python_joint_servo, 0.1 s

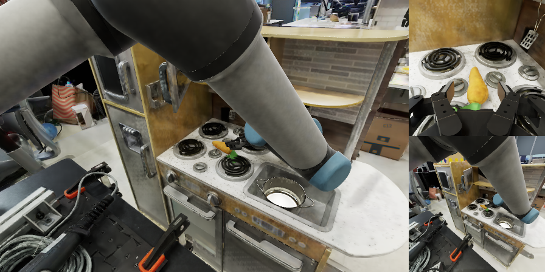R joints -205 -24 73 -116 -33 -116, 767 23 77, 16 85 -50, 98 -19 0, 64. Camera 212 -320 516, 63 56 -54, 64 -77 -4
arm.servo_j([-3.572, -0.413, 1.266, -2.030, -0.573, -2.030])
arm.gripper.move(0.064)

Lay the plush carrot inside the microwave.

arm.servo_j([-3.568, -0.405, 1.264, -2.041, -0.572, -2.022])
arm.gripper.move(0.056)
